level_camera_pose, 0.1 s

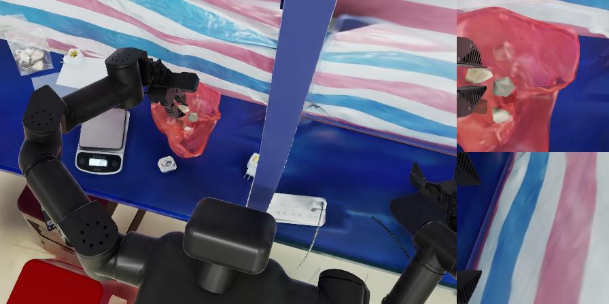R 536 1407 461, -8 59 81, 99 -2 12, 108. L -140 1547 668, 26 97 2, -23 9 -97, 26. Camera 1572, 0 95 32, 100 0 0
R634852365492559581599498512108 L465887417526597502477509403026

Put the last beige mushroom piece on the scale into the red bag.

L465884417526597502477508403038
